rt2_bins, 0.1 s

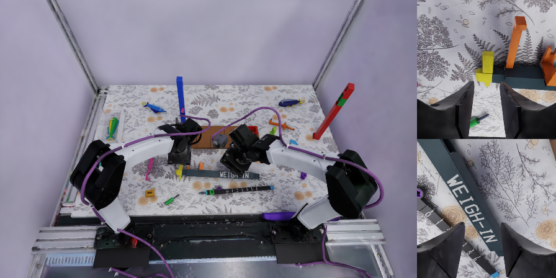R 236 -99 75, 30 34 -89, 84 -53 8, 45. L 262 120 70, 38 4 -92, -4 -100 -6, 32. Camera -199 42 899, 57 -4 -82, -3 -100 2

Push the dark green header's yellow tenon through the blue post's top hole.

0 124 130 127 126 121 140 123 128 129 128 128 128 128 159
